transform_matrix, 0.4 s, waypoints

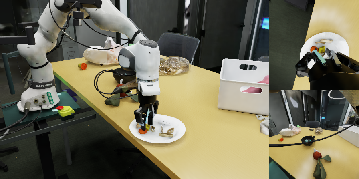R 266 -620 21, 0 0 -100, 94 35 0, 42. Camera -214 -1319 540, 48 79 -39, 85 -52 -1
matrix: -0.350 0.937 -0.002 0.266 0.937 0.350 0.000 -0.620 0.000 -0.002 -1.000 0.021; gripper: 0.042

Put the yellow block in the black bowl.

matrix: -0.348 0.937 0.001 0.266 0.937 0.348 0.002 -0.618 0.001 0.001 -1.000 0.024
